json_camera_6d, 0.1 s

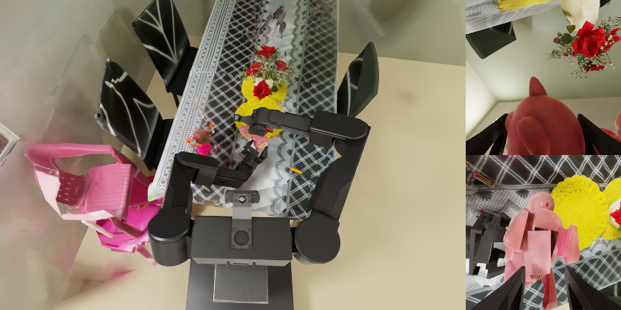R 100 -121 1210, -5 10 99, 21 -97 11, 38. L 132 -61 1328, 51 -79 34, -82 -56 -9, 66. Camera 1281, -2 -47 -88
{"right": {"position": [0.100, -0.121, 1.210], "rotation": [-0.977, -0.212, -0.031, 0.208, -0.973, 0.105], "gripper": 0.038}, "left": {"position": [0.132, -0.061, 1.328], "rotation": [-0.261, 0.232, 0.937, -0.821, -0.564, -0.089], "gripper": 0.066}}

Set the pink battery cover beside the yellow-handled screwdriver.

{"right": {"position": [0.102, -0.114, 1.220], "rotation": [-0.979, -0.202, -0.019, 0.198, -0.973, 0.117], "gripper": 0.039}, "left": {"position": [0.133, -0.061, 1.328], "rotation": [-0.261, 0.232, 0.937, -0.821, -0.564, -0.089], "gripper": 0.025}}
